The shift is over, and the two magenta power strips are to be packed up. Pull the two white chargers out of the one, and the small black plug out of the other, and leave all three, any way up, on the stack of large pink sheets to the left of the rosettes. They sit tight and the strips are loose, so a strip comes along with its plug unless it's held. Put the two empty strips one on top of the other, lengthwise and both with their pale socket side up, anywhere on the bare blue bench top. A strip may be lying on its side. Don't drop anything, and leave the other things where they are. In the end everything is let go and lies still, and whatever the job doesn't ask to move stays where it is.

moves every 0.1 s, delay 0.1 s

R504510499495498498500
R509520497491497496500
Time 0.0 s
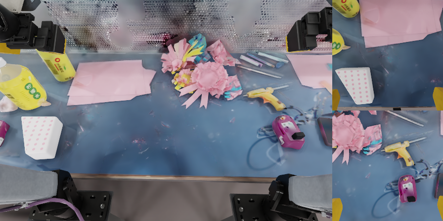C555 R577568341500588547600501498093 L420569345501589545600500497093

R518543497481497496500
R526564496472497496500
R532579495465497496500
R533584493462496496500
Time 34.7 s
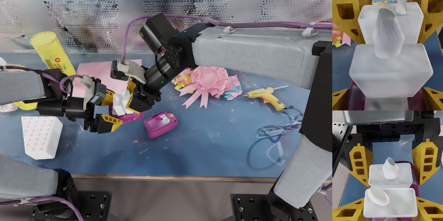C555 R467601331427567486485504599037 L462611331592535514515500401068

R494444505504498514490 L490525495497500514490
R494445505505498514490 L490526495497500515490
R494446505505498514490 L489527496497499516490
R494447505505498515490 L489527495497499516490
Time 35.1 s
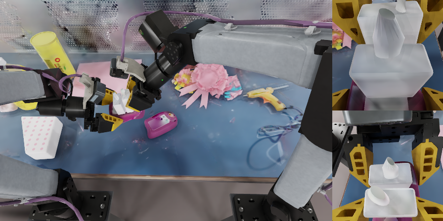C555 R467600332427567486485505599037 L462611332593534514515500401068

R494448504505498514490 L490526496497500515490
R499465501503499510490 L496511497498500505490
R501484497501499505490
R501499497 L502496500501500496490
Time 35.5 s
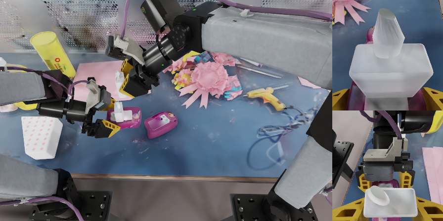C555 R465586333419558488484498599037 L458619330585551512515499401068

R500507500 L503494500501500495490
R501508500 L503494500501500495490
R501508501 L504494500501500495490
R501508500 L504494500501500496490
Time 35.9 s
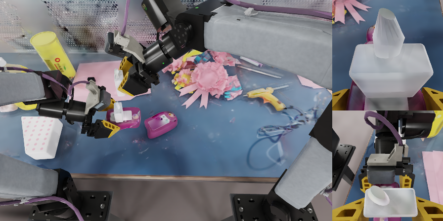C555 R465584333418556488484497599037 L458619330585551513515499401068

R501508500 L503495500500500497490
R501508500 L502496501
R501505501 L501498500
R500503501
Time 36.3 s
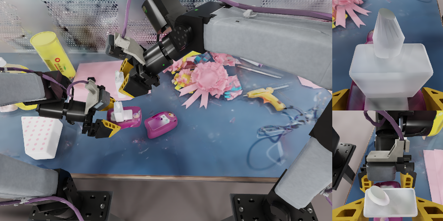C555 R465586333419557487484498599037 L459618330587548513515499401068

R500502502
R500502501
R500502501
R500502501
R500502502
R500502502
R500502501
R500502501
R498503520501511499490
R495503539502521500490
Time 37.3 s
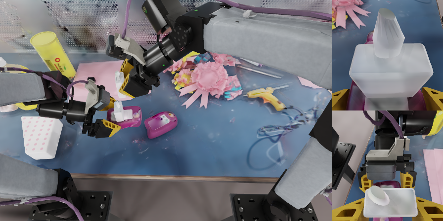C555 R465586333419557488485498599037 L459618330587548513515499401068

R500514559501533499490
R505525572499541499490
R503538577496543498490
R498544579495543497490
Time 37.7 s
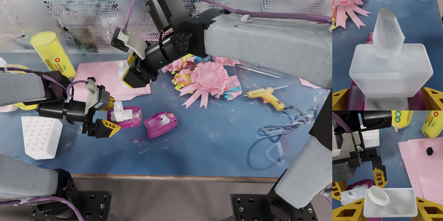C555 R466588344419558508508497600037 L459618330587548513515499401068

R483546576496539497490
R473544573497535497490
R460534573500531498490
R452526570502528500490
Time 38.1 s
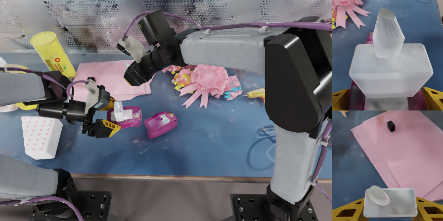C555 R465608366433567532545503589037 L459618330587548513515499401068

R445519563506522503490
R445518556507518505490
R460529539505513503490
R475539525503509501490
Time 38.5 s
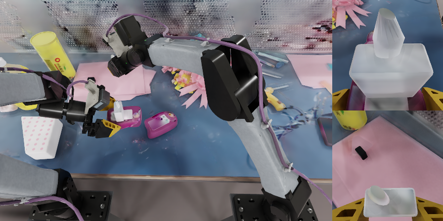C555 R447617389440563550565501576037 L459618330587548513515499401068

R489543510500506499490
R492537505501504499490
R492522503502502500490
R492512502503501501490
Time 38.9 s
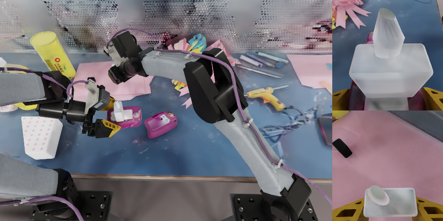C555 R445631393445566551569501573037 L459618330587548513515499401068

R492509500503501501533
R493510499502501500533
R494512498501501499529
R495513497
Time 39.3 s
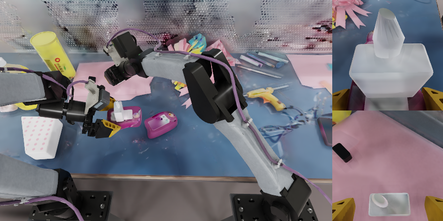C555 R445630394444564552569501573067 L459618330587548513515499401068

R495514497
R495513497
R495513497
R498505495
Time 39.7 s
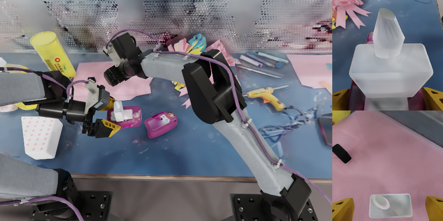C555 R444631393444564553569500572069 L459618330587548513515499401068

R502495494500499500500
R508472488502496502500
R512453481503492503500
R522429468505485505500
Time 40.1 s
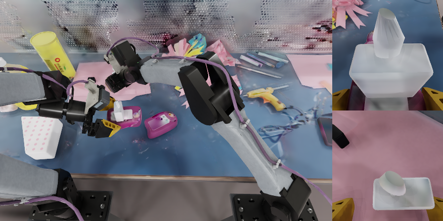C555 R446639390447568550569500572069 L459618330587548513515499401068

R529406462507479508500
R542406452507473509500
R553416449506471509500
R561431446505469508500
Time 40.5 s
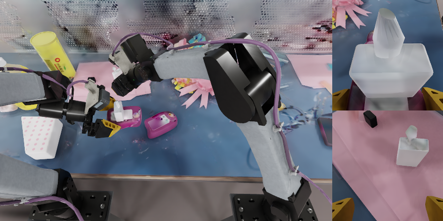C555 R456625375439569540556501583069 L459618330587548513515499401068

R562441441503467507500
R547448433503463507500
R536452423502460507500
R518456419503459507500
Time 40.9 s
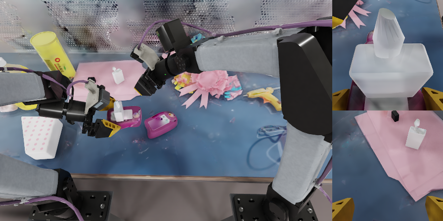C555 R474610361428565525533501594069 L459618330587548513515499401068

R508459419502459508500
R499468429502465508500
R493476437501470507500
R491486447499477505500
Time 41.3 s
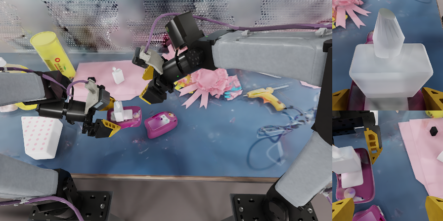C555 R475602345421561504502497600069 L459618330587548513515499401068

R493492457497483504500
R500491470497489503500
R504491478497492503500
R505489482497494503500
